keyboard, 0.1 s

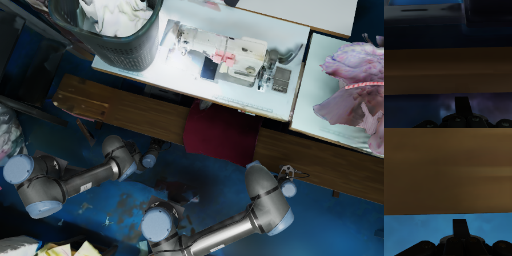R 503 1748 66, 14 96 22, 95 -7 -29, 0. L -202 2023 383, 20 65 73, 96 1 -28, 0. Camera 2155, 0 98 20, 100 0 0

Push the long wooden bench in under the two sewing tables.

R> x1 L> s1
